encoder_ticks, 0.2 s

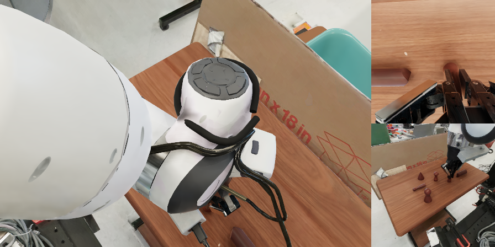R joints -29 29 25 -130 -29 154 19, 528 -15 43, 0 -1 -100, 0 100 -1, 15. Camera 326 -242 769, 30 44 -85, 83 -56 0
1716,2374,2327,574,1715,3798,2268,15

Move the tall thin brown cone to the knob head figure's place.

1679,2381,2352,661,1767,3718,2186,0
